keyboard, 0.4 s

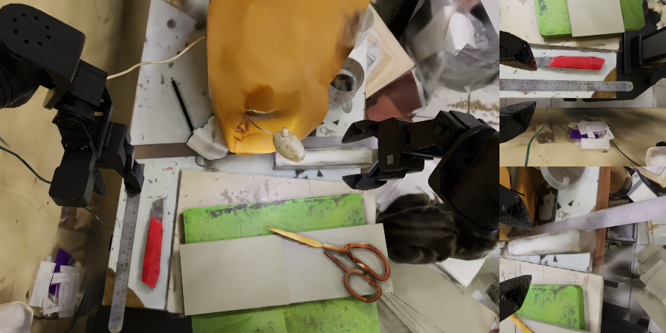R 176 912 224, -48 87 7, -2 6 -100, 61. L -231 877 158, -3 93 -35, -100 0 9, 42. Camera 1001, 0 97 23, 100 0 0

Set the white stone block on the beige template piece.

R> a2 f1 w7
